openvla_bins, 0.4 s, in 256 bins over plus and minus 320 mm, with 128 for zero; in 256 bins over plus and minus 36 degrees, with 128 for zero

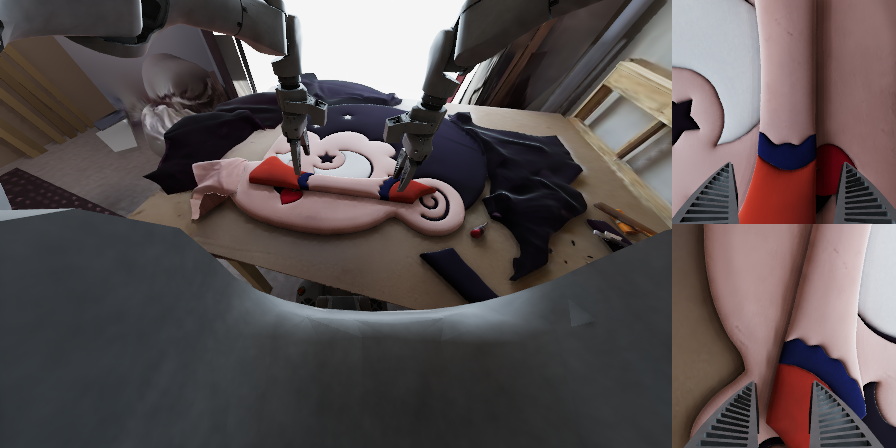R 213 -143 657, -6 60 80, -5 -80 60, 55. L -121 -225 706, -1 60 80, -18 79 -59, 108. Base. Head 0 54. Camera 557, 0 -60 -80

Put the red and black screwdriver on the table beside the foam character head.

144 135 125 128 114 118 119 129 128 128 128 128 130 230 128 128 128 128 128
